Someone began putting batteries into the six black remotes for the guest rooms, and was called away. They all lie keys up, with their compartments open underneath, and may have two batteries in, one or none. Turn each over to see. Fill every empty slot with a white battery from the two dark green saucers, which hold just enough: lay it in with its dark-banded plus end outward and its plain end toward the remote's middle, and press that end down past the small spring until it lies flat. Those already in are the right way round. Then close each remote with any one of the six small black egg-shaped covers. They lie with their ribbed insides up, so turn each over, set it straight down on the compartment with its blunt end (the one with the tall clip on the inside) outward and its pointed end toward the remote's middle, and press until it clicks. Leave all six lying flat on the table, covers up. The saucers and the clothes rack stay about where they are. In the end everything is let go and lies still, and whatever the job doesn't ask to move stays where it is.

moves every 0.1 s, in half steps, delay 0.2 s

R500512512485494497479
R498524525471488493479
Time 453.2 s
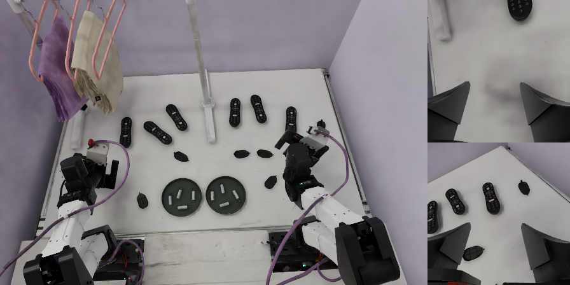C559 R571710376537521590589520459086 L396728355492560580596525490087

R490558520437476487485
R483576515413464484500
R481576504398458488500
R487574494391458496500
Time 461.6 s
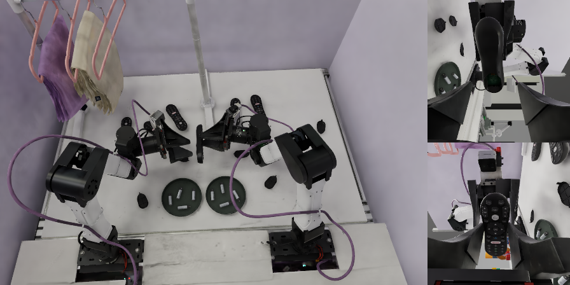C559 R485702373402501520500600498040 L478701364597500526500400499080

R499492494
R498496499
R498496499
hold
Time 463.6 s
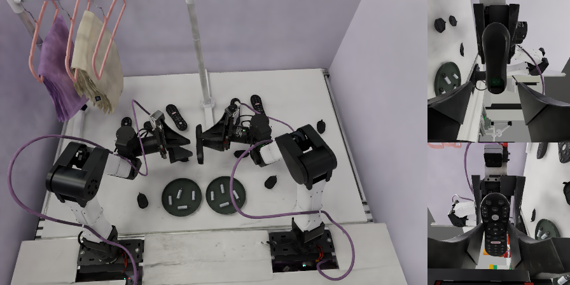C559 R485700372402498518499600502040 L478701364597500526500400499080

L507500500
L516498501
L532498502501498498500
L545498501
L544498502503498499500
L536494507
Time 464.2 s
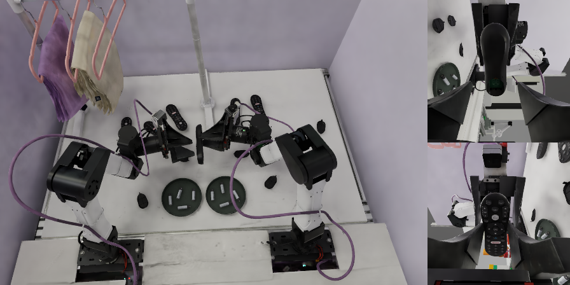C559 R485700372402498518499600502040 L481701364597500525500400499080

L521492509503494499500
L509498508
L502502504
hold
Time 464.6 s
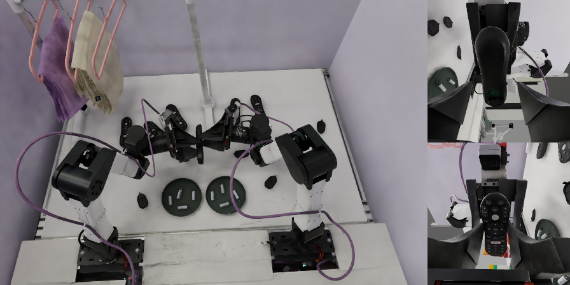C559 R485700372402498518499600502040 L486700364597500525500400498080

hold
hold
hold
hold
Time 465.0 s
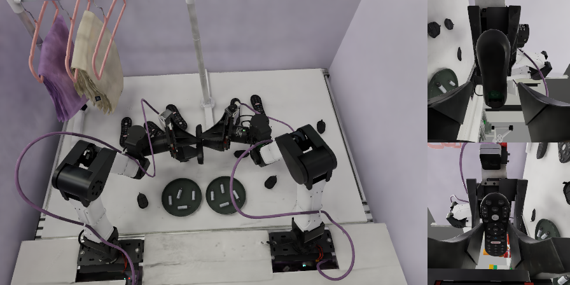C559 R485700372402498518499600502040 L486700365596500527500400498080

L502500497
L502500497500502500460
L501500496500502500460
L499500497500500500460
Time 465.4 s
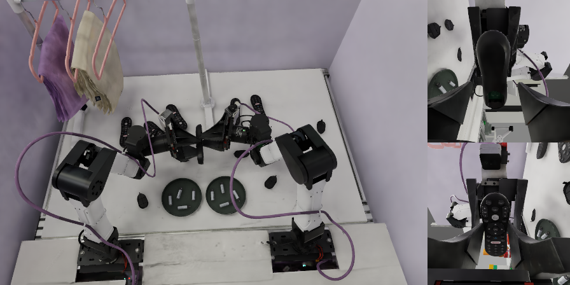C559 R485700372402498518499600502040 L486700365596500527500400498074

L499500497500500500484
L499500497500500500485
L499500497500500500486
L499500497500500500486
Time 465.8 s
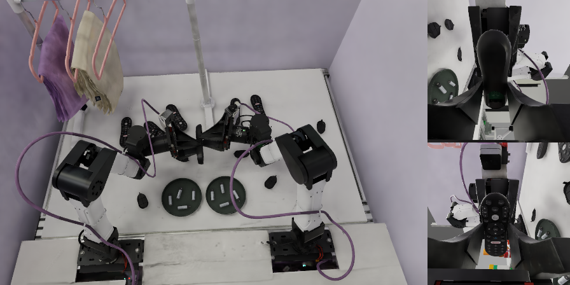C559 R485700372402498518499600502040 L486700365596500527500400498041

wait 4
R500500500500500500527
R500500500500500500527
R500500500500500500523
L501494503
